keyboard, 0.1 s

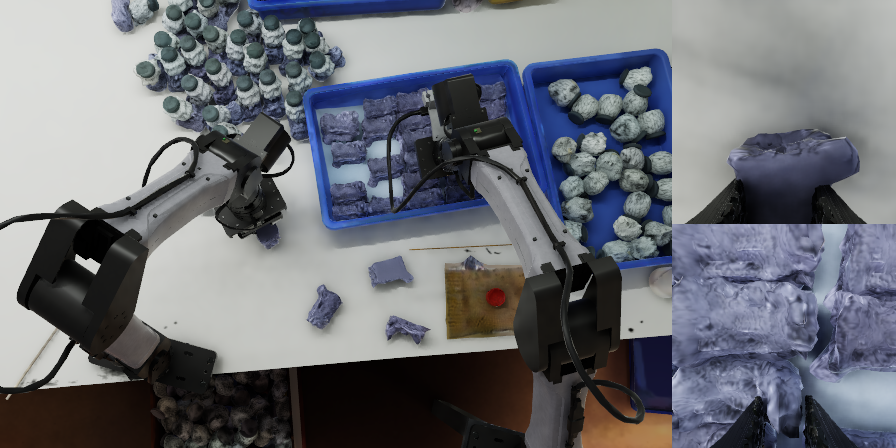R 173 918 313, -7 96 26, 98 1 21, 22. L -127 927 198, 9 99 -14, 88 -1 47, 30. Camera 952, 0 98 21, 100 0 0

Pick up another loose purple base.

R> r8 w1 i1 L> d2 r10 w2 i1 l1 x11
